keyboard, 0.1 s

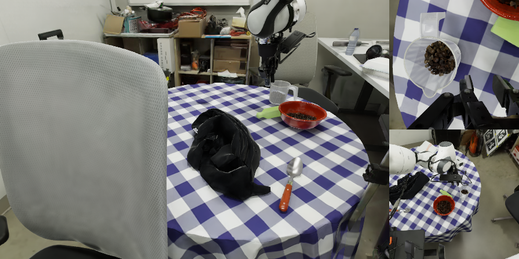R 300 326 896, 21 97 8, -64 20 -74, 31. Camera 439, -1 52 85, 100 1 0

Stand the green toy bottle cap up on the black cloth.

> a2 f2 s5 k1 q3 l2
